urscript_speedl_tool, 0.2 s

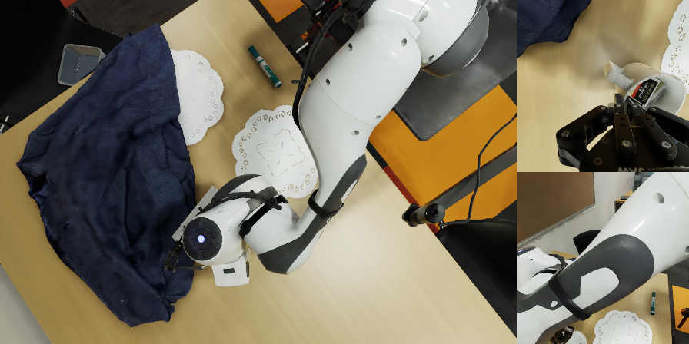R -20 1050 -6, 20 98 -1, 63 -12 77, 7. Camera 1129, 0 99 15, 100 0 0

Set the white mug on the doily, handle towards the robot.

speedl(in_tool([-0.007, -0.001, 0.001, -0.03, -0.04, 0.00]), a=5)
rq_move(255)
